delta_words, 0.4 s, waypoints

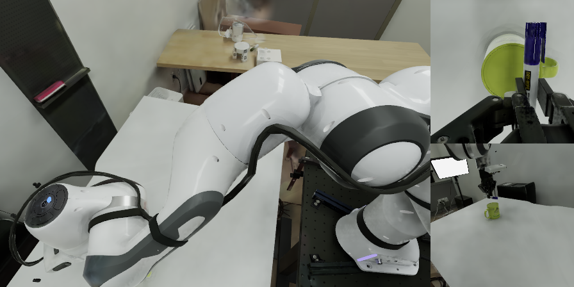R -257 667 140, 1 100 1, 96 -1 -27, 15. Camera 830, 0 78 62, 100 0 0

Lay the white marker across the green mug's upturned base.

R left 10 down 8 near 5 tipaway 0 close 15
